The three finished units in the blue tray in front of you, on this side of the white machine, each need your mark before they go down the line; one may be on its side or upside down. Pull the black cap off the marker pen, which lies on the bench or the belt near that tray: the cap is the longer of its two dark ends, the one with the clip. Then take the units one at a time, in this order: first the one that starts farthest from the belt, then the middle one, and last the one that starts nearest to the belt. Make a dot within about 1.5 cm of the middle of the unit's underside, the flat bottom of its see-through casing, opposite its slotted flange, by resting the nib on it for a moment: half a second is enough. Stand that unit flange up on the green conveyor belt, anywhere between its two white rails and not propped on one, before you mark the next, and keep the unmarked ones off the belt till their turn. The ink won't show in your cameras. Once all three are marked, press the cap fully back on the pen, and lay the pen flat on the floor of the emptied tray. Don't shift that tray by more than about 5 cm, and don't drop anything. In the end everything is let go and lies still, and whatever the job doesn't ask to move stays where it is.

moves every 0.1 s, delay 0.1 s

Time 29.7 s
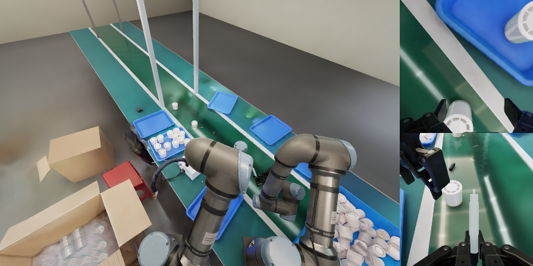C550 R597760372462571560585500553014 L559764377500600499400500501087

L450484400501493500500
L449485399501493500500
L449485399501493500500
L450488401500493500500
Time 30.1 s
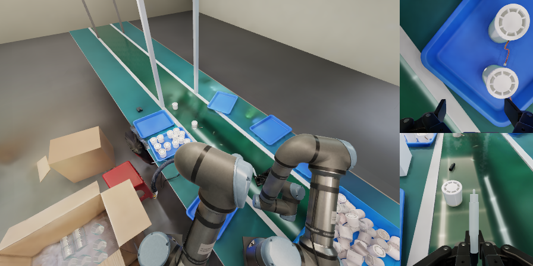C550 R597760372462571560585500553014 L548760353500600500400500495087

L450490402500493500500
L462506425500494500500
L474521448500496499500
L485521470
